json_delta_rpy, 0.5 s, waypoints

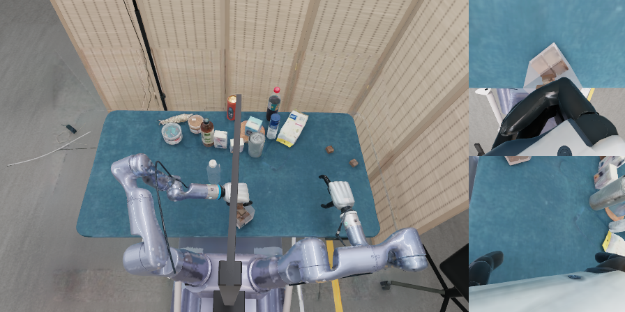R 327 -359 215, 31 53 -79, 90 11 43, 102, tips -16 72 136, -21 161 137, -27 79 86, -39 82 70, -56 79 65. L 279 -23 146, -25 -7 -97, 9 -99 5, 32, tips 9 97 113, 28 126 139, 30 80 88, 41 82 68, 57 79 64. Camera -136 0 1289, 50 0 -87, 4 -100 2

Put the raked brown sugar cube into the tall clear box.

{"left": {"position": {"x": -5.5, "y": -12.2, "z": -6.0}, "rotation": {"roll": 0.5, "pitch": -0.6, "yaw": -4.5}, "grip": 0.00, "thumb": {"thumb_x": 0.0, "thumb_y": 0.0, "thumb_z": 0.1}, "index": {"index_x": 0.0, "index_y": -0.1, "index_z": 0.0}}}
